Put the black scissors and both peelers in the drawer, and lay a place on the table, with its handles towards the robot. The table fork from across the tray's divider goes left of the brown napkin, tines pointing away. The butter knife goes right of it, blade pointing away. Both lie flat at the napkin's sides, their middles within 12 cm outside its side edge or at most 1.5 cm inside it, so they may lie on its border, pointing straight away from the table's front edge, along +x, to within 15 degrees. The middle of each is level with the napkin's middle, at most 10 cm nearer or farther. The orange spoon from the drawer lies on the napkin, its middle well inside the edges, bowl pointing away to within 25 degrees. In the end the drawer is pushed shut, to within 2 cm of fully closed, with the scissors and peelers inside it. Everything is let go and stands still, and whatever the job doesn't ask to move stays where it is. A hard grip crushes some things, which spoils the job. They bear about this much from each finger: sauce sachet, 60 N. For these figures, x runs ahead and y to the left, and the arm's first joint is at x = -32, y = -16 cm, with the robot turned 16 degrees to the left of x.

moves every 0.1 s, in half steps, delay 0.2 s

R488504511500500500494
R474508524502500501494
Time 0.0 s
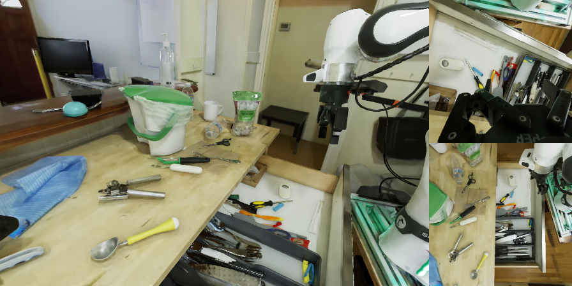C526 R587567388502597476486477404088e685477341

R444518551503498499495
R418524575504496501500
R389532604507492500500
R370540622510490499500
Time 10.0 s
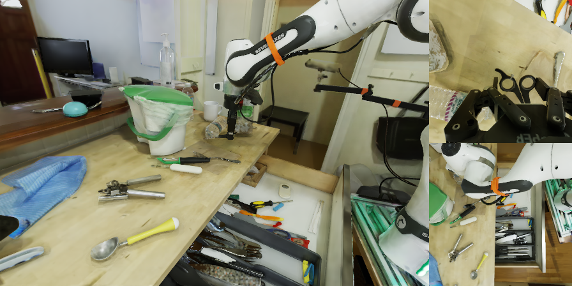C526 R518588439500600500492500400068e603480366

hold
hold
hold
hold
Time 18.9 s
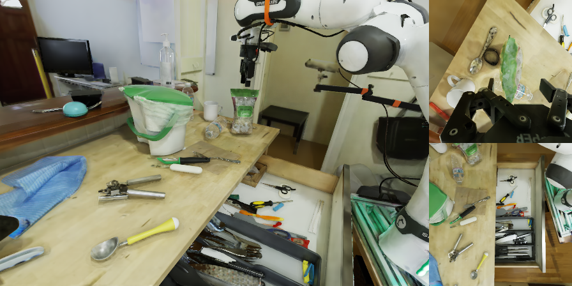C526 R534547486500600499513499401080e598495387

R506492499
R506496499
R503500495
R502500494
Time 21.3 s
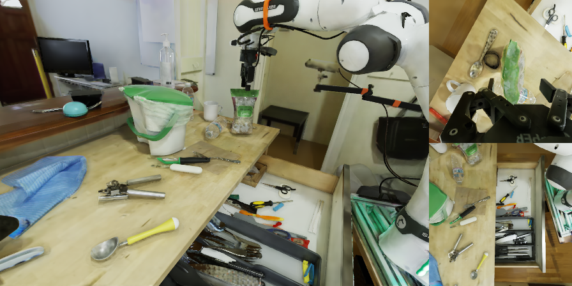C526 R536554487501600499510499400080e597494385

R506516484
R503502481
R504496479
R504494479
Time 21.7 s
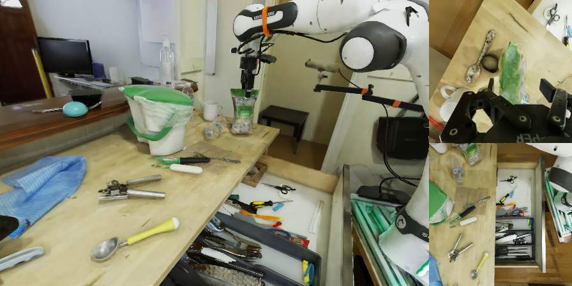C526 R536559485502600499510499400080e598492383

R505496482
R507496483
R507498483
R506498484
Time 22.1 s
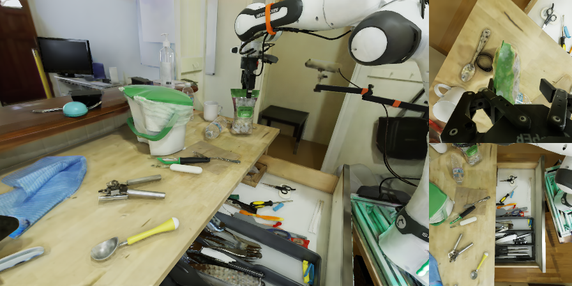C526 R537558480501600499512498401080e599489379

R506496484
R507496486
R507494486
R506494487
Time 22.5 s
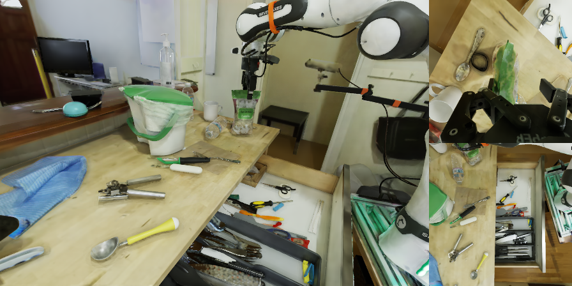C526 R537558476501600498512498401080e601486376

R506494487
R506494487
R506494487
R505494496
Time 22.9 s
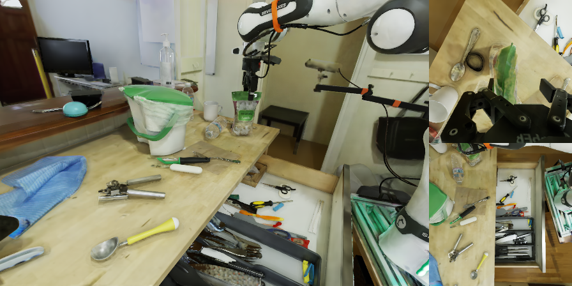C526 R538558472501600498513498401080e603483374

R506494502
R504494508
R504494512
R503494514
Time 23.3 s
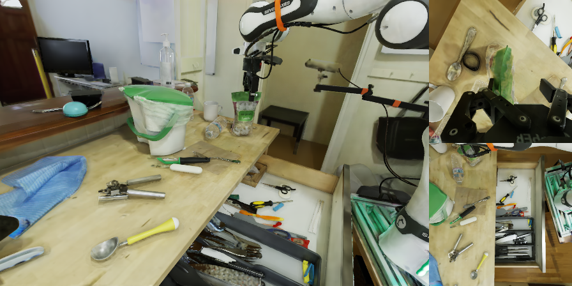C526 R538558470501600498513498401080e605482372

R502494516
R501494513
R501496510
R499496504
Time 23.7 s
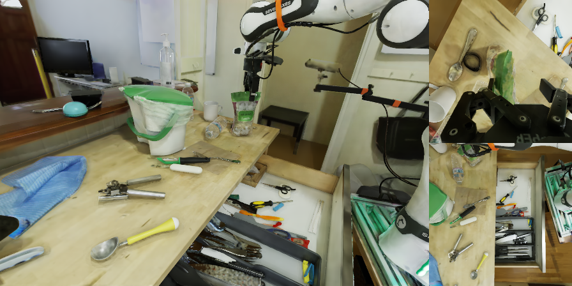C526 R538558471500600499512499401080e605481372

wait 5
R498500506
R499498512
R499498516
R497496522
R495496526
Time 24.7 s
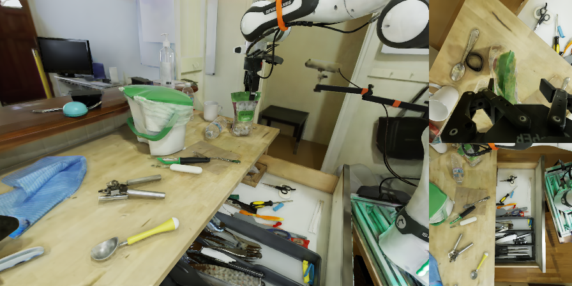C526 R538558472500600500511500401080e605481372

R493496529
R492498526
R491502521
R489506517
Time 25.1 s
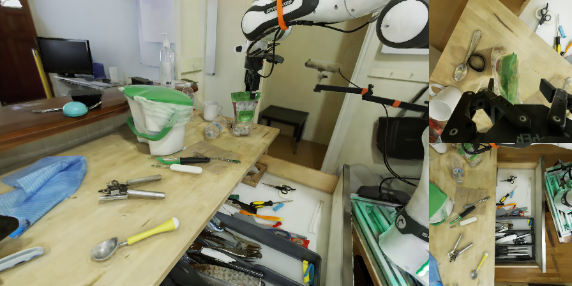C526 R539556474499600501510501401080e605481372

R488506514
R489506512
R489506512
R489504509
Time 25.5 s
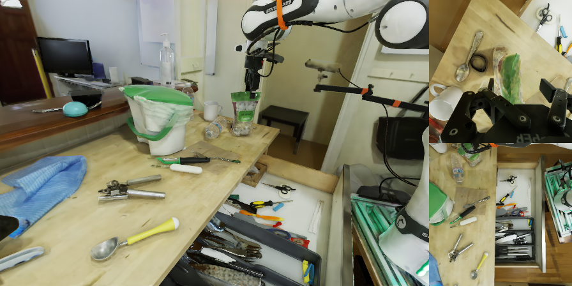C526 R539556474500600502510502401080e605482373

R491500506
R493496503
R497494501
R499494497
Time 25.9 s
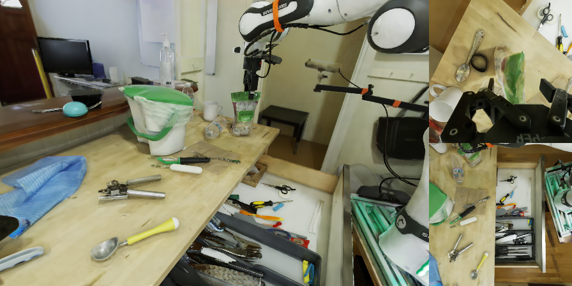C526 R538558476500600500511500401080e603484374

R502496497
hold
R502500497
R502500497
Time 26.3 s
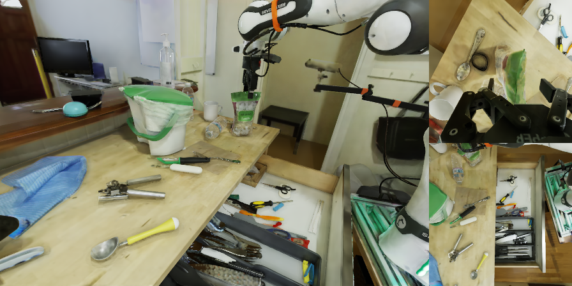C526 R538557476500600500511500401080e603484375

R502500497
R502500497
R502500497
R502500497
R502500497
R502500497
R502500497
R502500497
R502500497
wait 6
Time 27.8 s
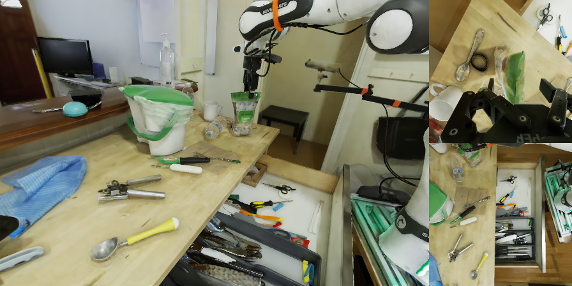C526 R538557476500600500511500401080e603484375

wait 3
R499482502
R499462502
R498428499
R498396496
R494398477
R491412463501504496500
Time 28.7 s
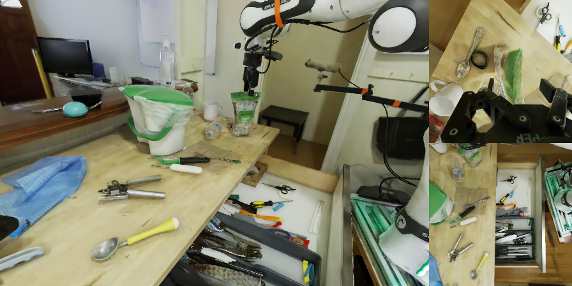C526 R537550474498600499512500401080e604483374

R479450423502508494500
R467480387501510491500
R455516355501514491500
R451540335502516494500
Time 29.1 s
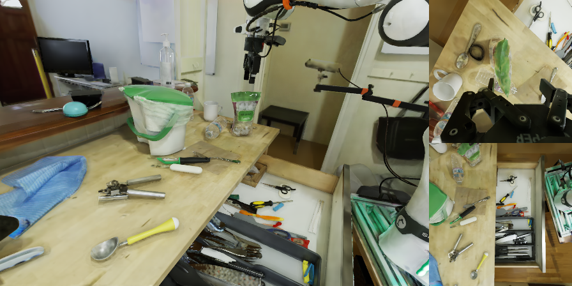C526 R533540463498600499512499401080e608479369

R450572344502520497460
R453596355503522499460
R456622379503524499460
R459640400504526501468
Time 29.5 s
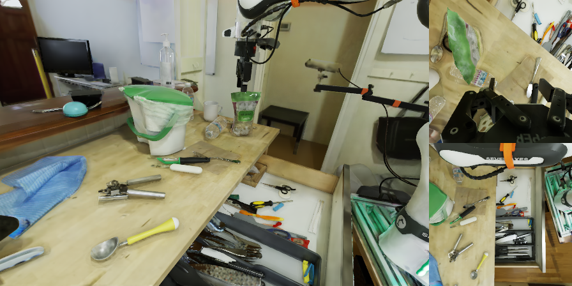C526 R523547441500600498507498400068e612475362

R459652417504526501477
R457656428506524499486
R456646439506520499500
R452636449504518501500
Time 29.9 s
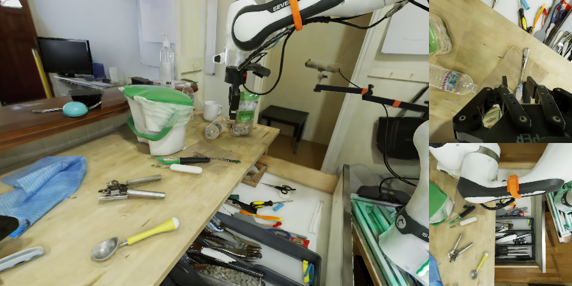C526 R516569424500600498498498400035e611474358

R457608467504514501500
R465584481504512501500
R474548499504512501500
R483524511504510501500
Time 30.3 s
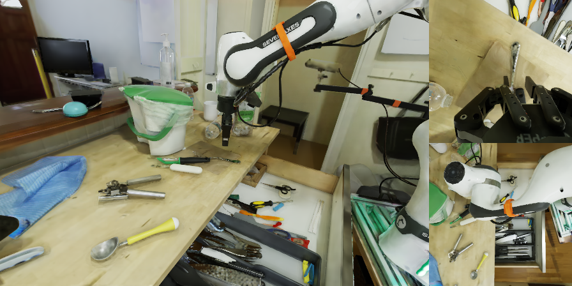C526 R511587414501600498495498400035e606477356

R487508516504510501500
R489502517503508502500
R489502517503508502500
R489502517503508502500
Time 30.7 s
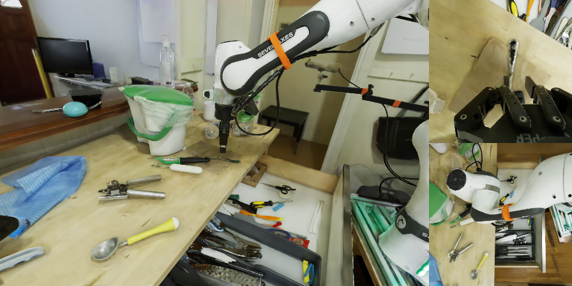C526 R510590413501600498494499400035e604478356

R492504516503508499500
R494504513
R493504510
R493504507
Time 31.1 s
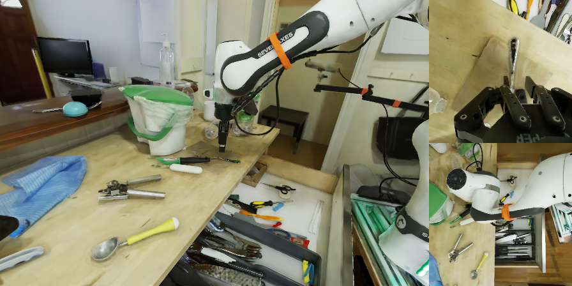C526 R510590415500600499490499400035e603478356

R495502504
R496500502
hold
hold
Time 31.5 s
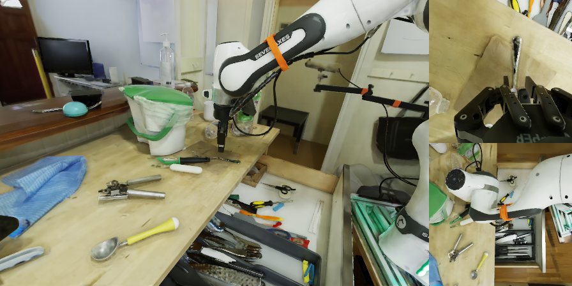C526 R509590416500600500490500401035e602479356

R502498497
R504498498
R505498496
R505498496
R505498496
R505498496
R505498496
R505498496
R502498497
hold
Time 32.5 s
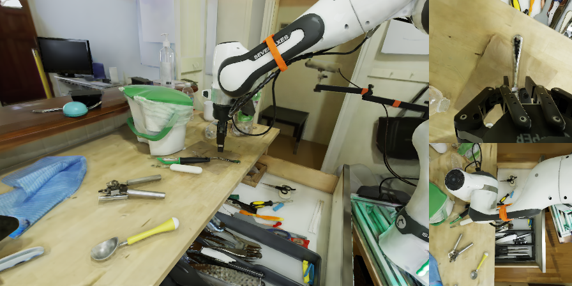C526 R509590416500600500490500401035e602479356

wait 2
R499514494500498500500
R497530491
R497546491
R496560495
R494560501
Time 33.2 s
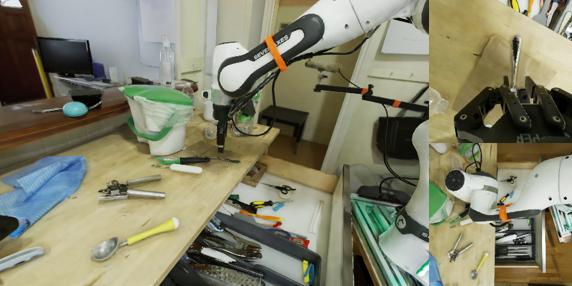C526 R509591414501600499490499401035e601480355

R492558504502496504500
R493542507504496505500
R493530507503494507500
R493518507503494507500
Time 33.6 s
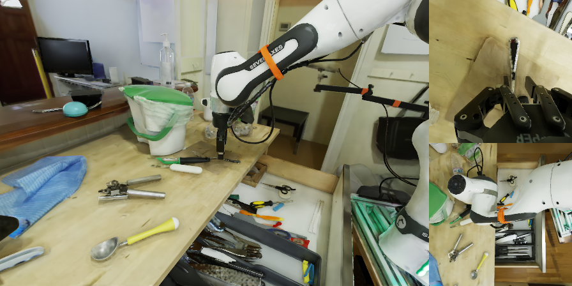C526 R509598413503600499489499401035e599481355

R493514507501494506500
R493514507501496506500
R493514507501496506500
R498512506502496504500
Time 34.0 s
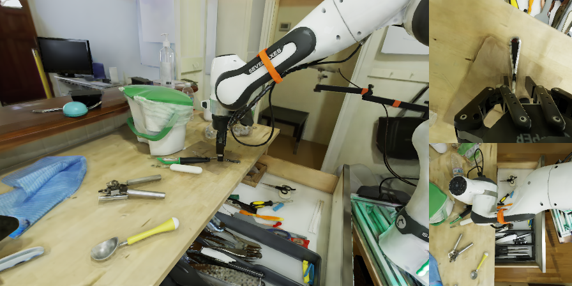C526 R509599414502600499489500401035e598481355

R502508504
R503504502500498500465
R502502501500498500465
R502500501500498500468
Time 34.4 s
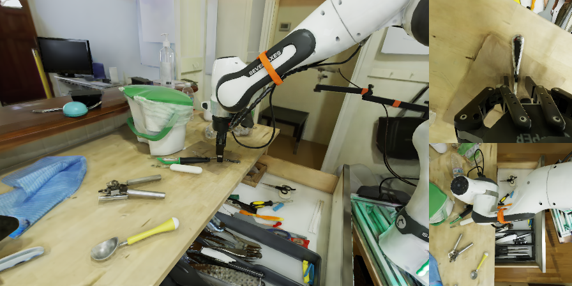C526 R509600414501600500491500400032e598482355

R500500500500500500478
R500500500500500500487
R500500500500500500494
R500500500500500500494
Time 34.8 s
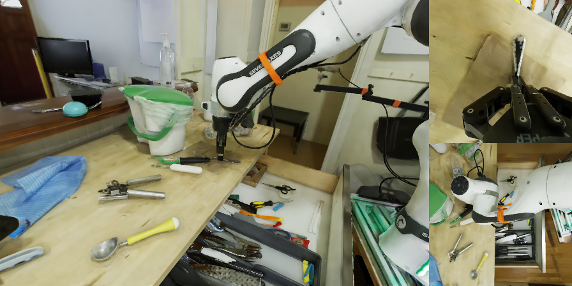C526 R509600414501600500491500400006e598482356

R500500500500500500494
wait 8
R503482502
R504466505
R515438520
R529414536500502500494
R547414556498520499494
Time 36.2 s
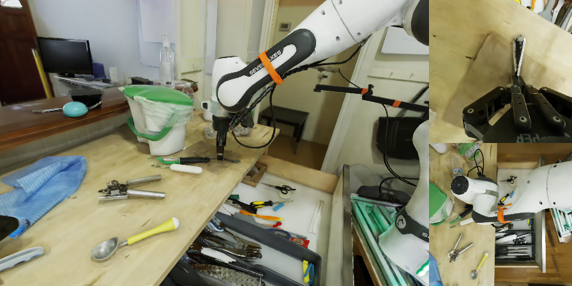C526 R508598415500600500491500400006e600481356

R564426567498538496494
R570454571498556496494
R570478568497568493494
R567512562497558493494
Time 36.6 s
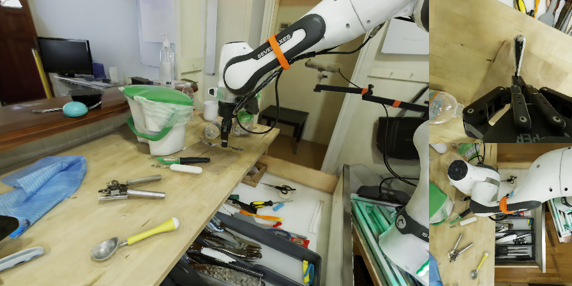C526 R514588425498600501478500402006e604478358

R565536558497544493494
R550554541496528495494
R532564528498518496494
R513562516501512498494
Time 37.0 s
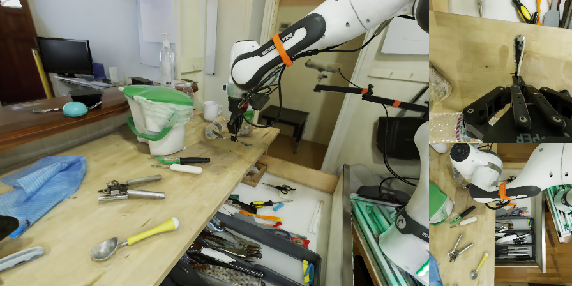C526 R525592436500600499456499410006e605478361

R502556508501508498494
R495538504
R493520503
R495508504
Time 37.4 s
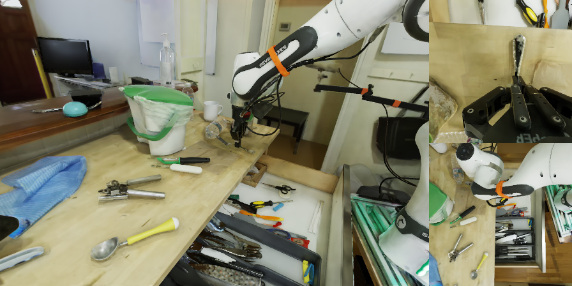C526 R527599437501600500453500412006e603480362

R495500504
R495498504499502502520
R495500504499502502520
R496500502500502500519
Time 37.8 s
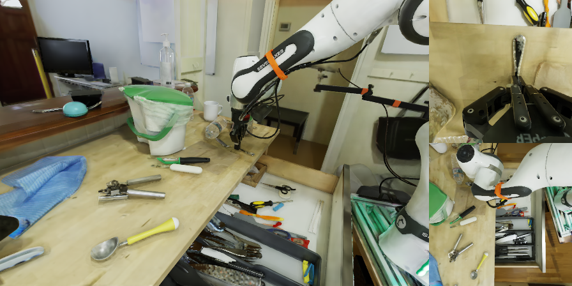C526 R527600437501600500453500412007e602480362

R496500502500500500510
R496500502
hold
hold
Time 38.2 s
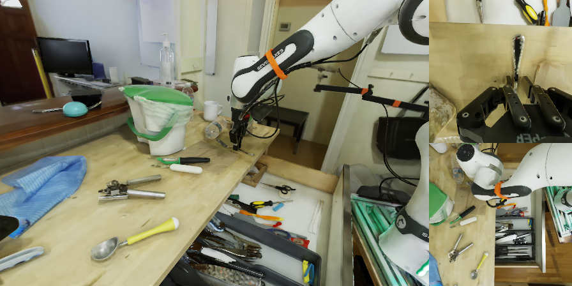C526 R526600437500600499452499412026e602480362

hold
hold
hold
hold
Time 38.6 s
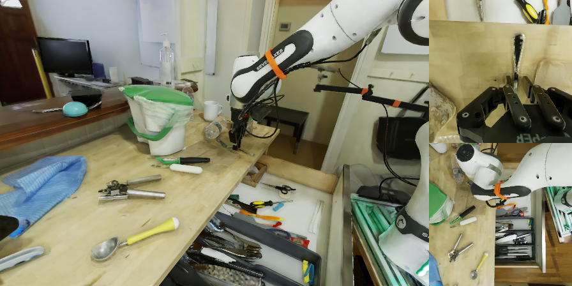C526 R526600437500600500452500412026e601481362

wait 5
R498482496
R494466494
R482440481500500500520
R471418468500498500520
R454420450501484506517
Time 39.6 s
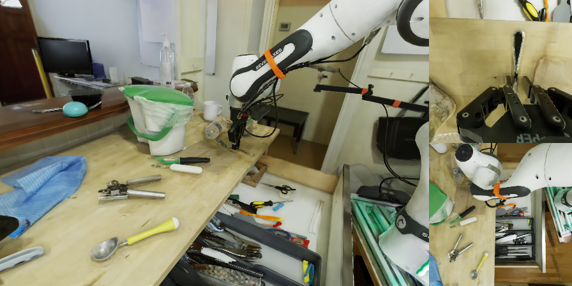C526 R523597437499600500453499412033e602480361

R443430438504470512508
R447454438504454519500
R454476443505444525500
R460490452507440529500
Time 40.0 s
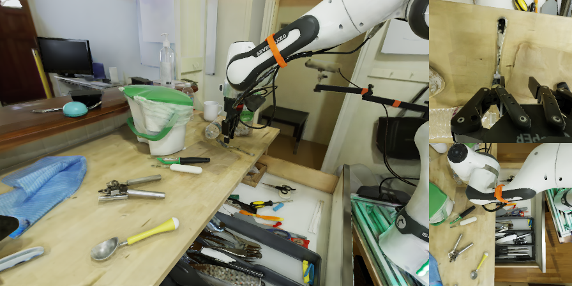C526 R514588430494600499465497407046e604479360

R463498454507438533500
R459502446507438533500
R449500439507440533500
R437504429505456525500
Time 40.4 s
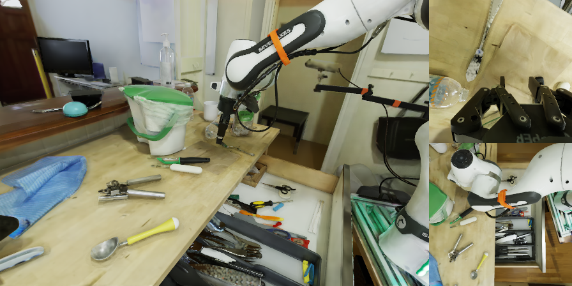C526 R505588424480598498496497400046e606477359

R429508423503474517500
R437512436503486509500
R446518454504494505500
R463514480
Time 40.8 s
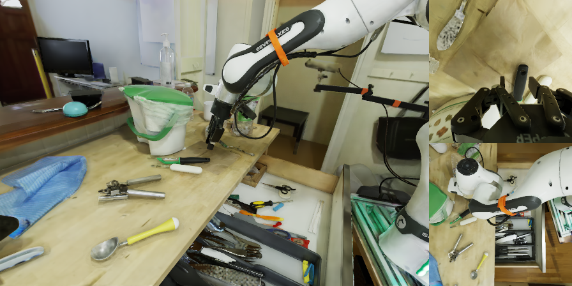C526 R495588413471595493515498401046e605478359

R476510496
R486504503
R491500503
R492498502
